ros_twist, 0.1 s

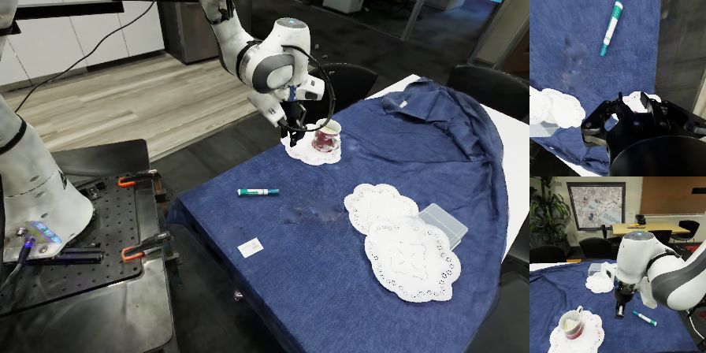R 617 124 138, 15 2 -99, -18 98 -1, 46. Camera 249 -473 677, 31 62 -72, 93 -37 9

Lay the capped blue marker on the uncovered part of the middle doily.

twist: {linear: {x: -0.099, y: -0.044, z: -0.016}, angular: {x: 0.00, y: 0.00, z: -0.18}}
gripper: {position: 0.046}
